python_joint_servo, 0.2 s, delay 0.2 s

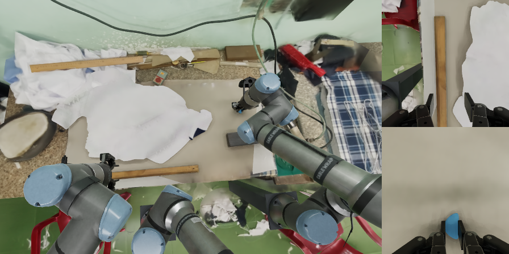R joints -60 -111 -115 -45 90 31, 521 -155 13, 0 0 -100, -3 -100 0, 21. L joints -37 -54 -131 -86 90 -37, 250 419 206, 0 0 -100, 100 0 0, 49. Camera 276 162 849, 20 -5 -98, -8 -100 4
right.servo_j([-1.041, -1.931, -1.999, -0.785, 1.574, 0.549])
right.gripper.move(0.021)
left.servo_j([-0.639, -0.939, -2.280, -1.496, 1.571, -0.645])
left.gripper.move(0.049)

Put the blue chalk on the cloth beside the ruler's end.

right.servo_j([-1.039, -1.911, -1.987, -0.818, 1.573, 0.551])
right.gripper.move(0.000)
left.gripper.move(0.050)
